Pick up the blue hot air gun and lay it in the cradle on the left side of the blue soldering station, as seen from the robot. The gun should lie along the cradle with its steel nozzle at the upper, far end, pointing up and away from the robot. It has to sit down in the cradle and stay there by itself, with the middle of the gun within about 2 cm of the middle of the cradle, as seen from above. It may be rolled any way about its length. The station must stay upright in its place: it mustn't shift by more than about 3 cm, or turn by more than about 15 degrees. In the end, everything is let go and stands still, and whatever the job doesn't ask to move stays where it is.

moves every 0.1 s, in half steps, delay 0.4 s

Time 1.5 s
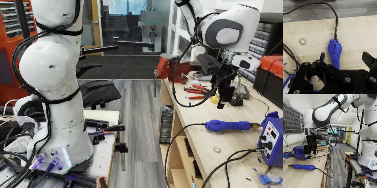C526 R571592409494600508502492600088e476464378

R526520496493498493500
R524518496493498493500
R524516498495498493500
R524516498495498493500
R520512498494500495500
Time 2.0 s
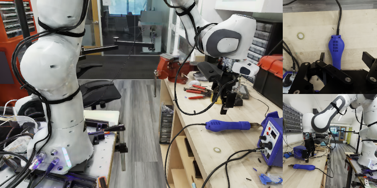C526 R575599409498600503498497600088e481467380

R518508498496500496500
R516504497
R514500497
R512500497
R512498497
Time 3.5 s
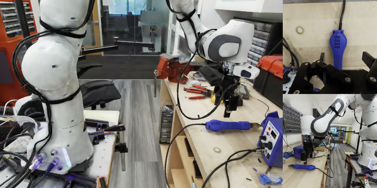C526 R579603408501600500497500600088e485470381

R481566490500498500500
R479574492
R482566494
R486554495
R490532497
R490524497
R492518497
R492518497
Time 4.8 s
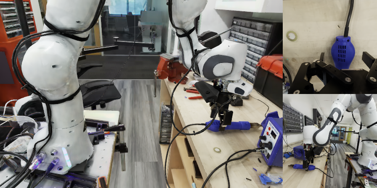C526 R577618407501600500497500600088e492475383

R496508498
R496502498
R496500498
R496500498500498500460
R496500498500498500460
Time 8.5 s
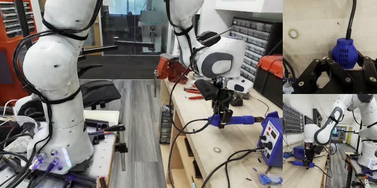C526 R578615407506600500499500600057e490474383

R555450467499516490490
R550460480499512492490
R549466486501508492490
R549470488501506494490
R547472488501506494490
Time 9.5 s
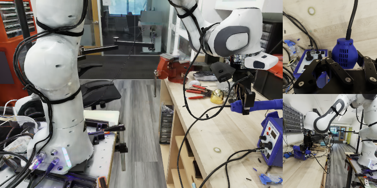C526 R592591395521598496516501599057e480466379

R545484496
R540486500
R536486503
R534486505
R532484505
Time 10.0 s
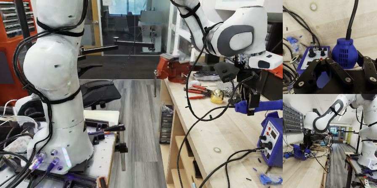C526 R595590392522597495517501598057e481467379

R532484505
R530484505
R524488506
R514492505
R505498507
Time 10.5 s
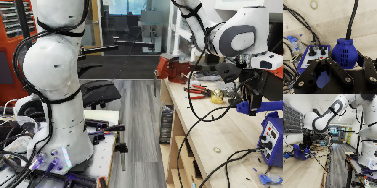C526 R596590392522597495517501598057e482467379

R500500504
R496500504
R496500502
R496500502
R496500500
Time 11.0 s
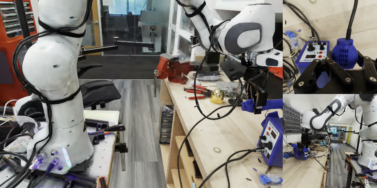C526 R600588392522597495517501599057e483468379

R496500500
R496500500
R496500500
R496500500
R496500500
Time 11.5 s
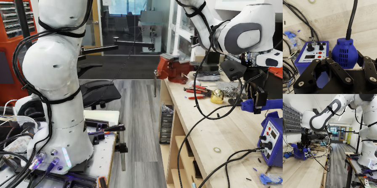C526 R600588392522597495517501598057e483468379

R496500500
R496500500
R496500500
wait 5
R500516498499502494490
R500538496499504490490
R502558496497504486490
R507568495497504486490
R510566497495502486490
R514558499495502488490
R516548499495502488490
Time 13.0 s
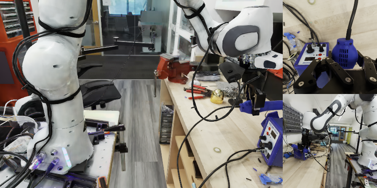C526 R599590392523597496517500598057e484469379

R516540499495502488490
R516532499495502488490
R514530499495502490490
R512528499497502490490
R512526499497502492490
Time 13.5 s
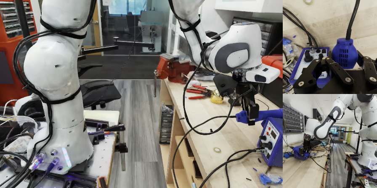C526 R598600392529596495518499598057e487471381

R510524499497502492490
R510524499497502492490
R508518499497502492490
R508516499497502494490
R508512499497500494490
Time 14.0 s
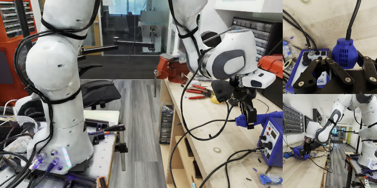C526 R599604392532595494518500598057e489473382

R510510499
R510510499
R510510499
R508508499
R506508499
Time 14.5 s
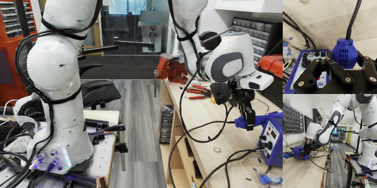C526 R599606392533594494518500598057e490474383

R504506498
R502504498
R502504498
R502504498
R498504498
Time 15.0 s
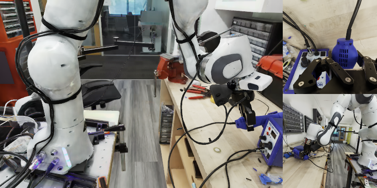C526 R600606392536593493518500598057e490474384

R496504498
R496504498
R496504500
R496504500
R496504500
R496504500500502502532
R496504500500502502532
R496504500500502502532
R498502500500500502524
R500496504502500500515
R501492506502498500507
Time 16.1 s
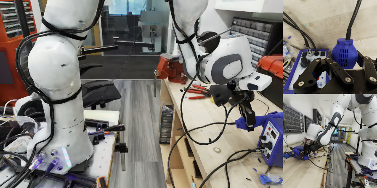C526 R600606392536593493518501598057e490475384

R501492506
R501492506
R502492504
R500492500
R500494498
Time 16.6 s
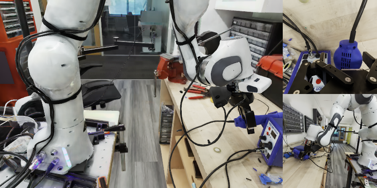C526 R599608391535593492519501598088e491475385

R498494496
R498496498
R490480501
R480462504
R465428507
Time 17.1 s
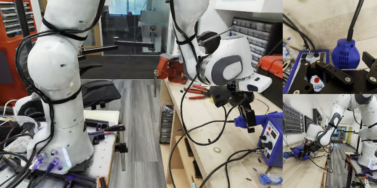C526 R600607392536593493519500598088e491475384

R447400507
R439396507
R437400506
R446436499
R458470494
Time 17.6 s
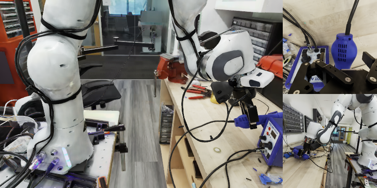C526 R600601392537593494518499598088e488472383

R471496491
R481510492
R487510493
R490506495
R496502498
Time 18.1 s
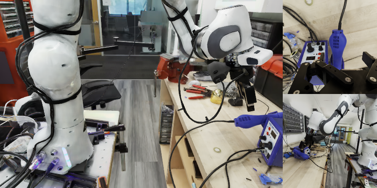C526 R594586394536593495519498598088e476464379

hold
hold
hold
hold
hold
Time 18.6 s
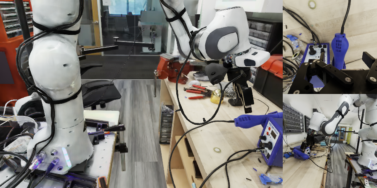C526 R592587393535593494518500598088e475464380

hold
hold
hold
hold
hold
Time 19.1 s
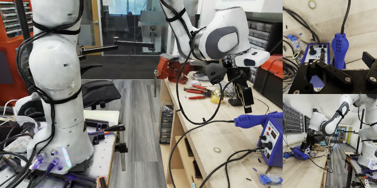C526 R592587393535593493518500598088e475464380

hold
hold
hold
hold
hold
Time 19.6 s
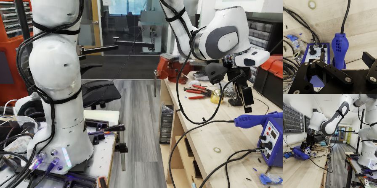C526 R592587393535593493519500598088e475463380

done
